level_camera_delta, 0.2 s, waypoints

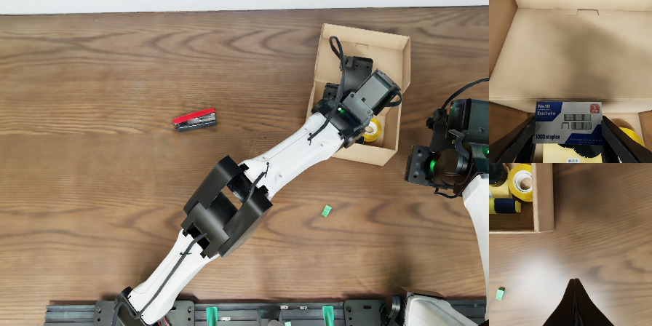R 332 755 246, 5 95 29, 98 1 -20, 0. L 207 793 428, 16 70 69, 98 -3 -21, 51. Camera 895, -1 95 33, 100 1 0

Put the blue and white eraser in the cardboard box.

R500500500500500500500 L490550496495497507487
